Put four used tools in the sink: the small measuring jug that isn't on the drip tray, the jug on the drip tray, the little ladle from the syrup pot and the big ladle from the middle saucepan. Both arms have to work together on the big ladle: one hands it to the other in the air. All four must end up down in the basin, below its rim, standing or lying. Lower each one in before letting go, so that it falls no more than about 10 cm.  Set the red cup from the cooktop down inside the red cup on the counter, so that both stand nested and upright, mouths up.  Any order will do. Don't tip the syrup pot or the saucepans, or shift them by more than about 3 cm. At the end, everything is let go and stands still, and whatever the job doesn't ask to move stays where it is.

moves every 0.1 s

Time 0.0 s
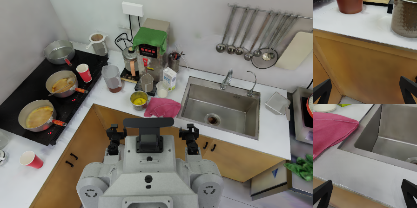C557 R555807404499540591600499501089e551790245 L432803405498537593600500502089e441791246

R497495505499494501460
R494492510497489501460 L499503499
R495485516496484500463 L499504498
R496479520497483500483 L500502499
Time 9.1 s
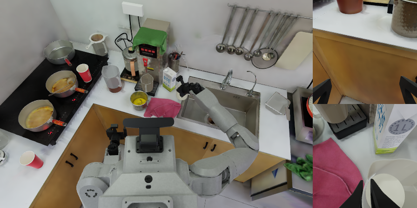C557 R539778466454570554576500565010e621751345 L431803405498537593600500502090e441791246

R534510502499505500491e519482491
R539504507500505499491
R543498512502505499491
R538503510501504499491
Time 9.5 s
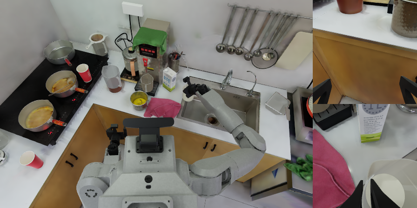C557 R551783467457572555580501560010e626746342 L431803405498537593600500502090e441791246

R536509508500504499491
R535511509500504499491e509488496
R535511509500504500491e509488497
R536509510500504500491
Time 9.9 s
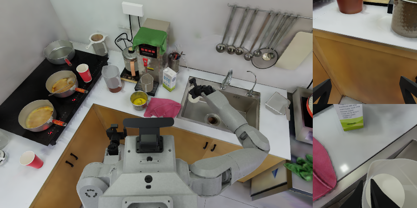C557 R564789469460573555582502557010e629743340 L431803405498537593600500502090e441791246

R536505513502504500491
R531512512501504499491
R528520510500503499491
R521526509500503499491
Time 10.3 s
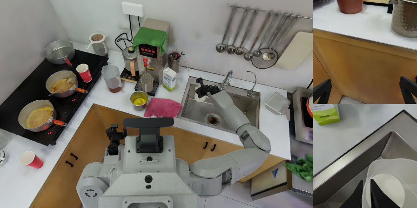C557 R579795474464573558586501551010e630742340 L431803405498537593600500502090e441791246

R516529509
R507532509500501500491
R501535507500501501491
R497535507
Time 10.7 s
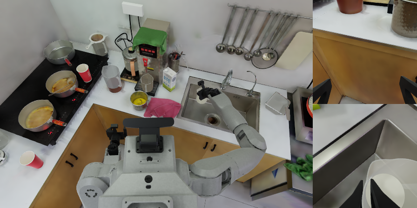C557 R583807478466573560587500549010e626746342 L431803405498537593600500502090e441791246

R496536506
R496535506
R495534507500501500491
R495534507
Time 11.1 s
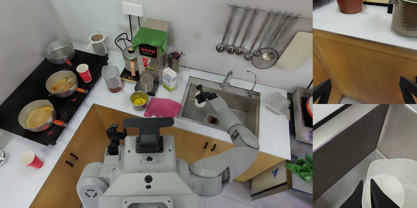C557 R583822479467573559588500548010e620752345 L431803405498537593600500502090e441791246

R494535507
R494534507
R495531506500501501491
R495520505
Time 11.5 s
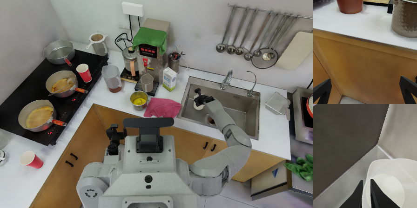C557 R582835481467574559588501547010e613757348 L431803405498537593600500502090e441791246

R496516504
R498514505e486510504
R498513505e487509504
R495511503
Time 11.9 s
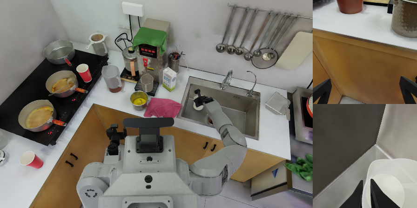C557 R582840483468573560588501547010e609760350 L431803405498537593600500502090e441791246

R495511501
R497507502
R499506503
R499505503
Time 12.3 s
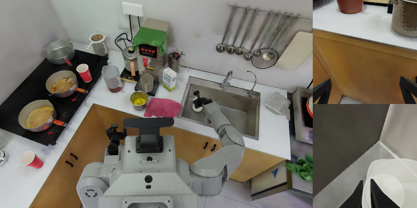C557 R581844483467573559588501547010e607761351 L431803405498537593600500502090e441791246

R499505504
R497504504
R497501503
R497498503
